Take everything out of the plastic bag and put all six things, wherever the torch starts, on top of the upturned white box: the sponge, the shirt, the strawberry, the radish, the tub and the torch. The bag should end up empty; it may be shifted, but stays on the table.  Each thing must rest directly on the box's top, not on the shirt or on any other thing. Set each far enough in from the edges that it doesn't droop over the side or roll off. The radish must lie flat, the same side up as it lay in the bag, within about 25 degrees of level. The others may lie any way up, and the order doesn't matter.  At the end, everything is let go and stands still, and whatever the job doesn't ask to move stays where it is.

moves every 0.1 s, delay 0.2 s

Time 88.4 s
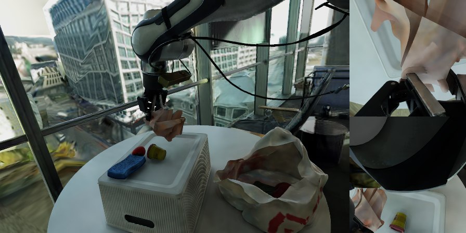C520 R470561414482598511442499418041e568482323

R498519509
R498521509
R498523509
R498525509
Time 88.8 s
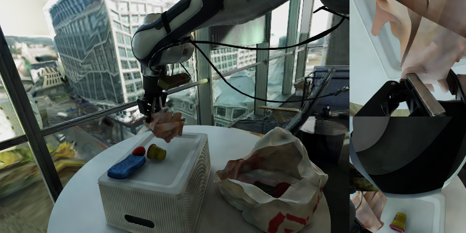C520 R469563414482598512442499418041e568483324

R499525508
R500525508
R501525508
R502525507501499500535
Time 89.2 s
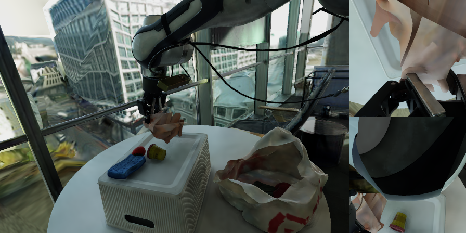C520 R468563414481597512442499418041e568483324

R502525507501499500535
R502525507501499500535
R502520507501499500528
R501508506501499500519
